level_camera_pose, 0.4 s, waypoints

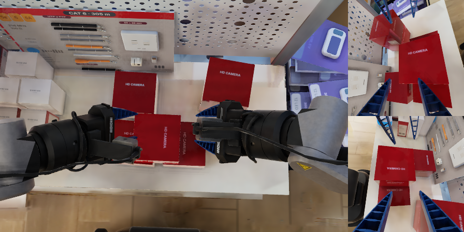R 59 775 125, -62 76 17, 5 -18 98, 51. L -94 783 131, 65 69 31, -5 45 -89, 51. Camera 994, 0 98 19, 100 0 0
R515694281438576517505482598051 L477696283565569531495545411051

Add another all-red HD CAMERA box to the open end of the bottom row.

R545699303416549523517483597050 L508697309529594517484522404050
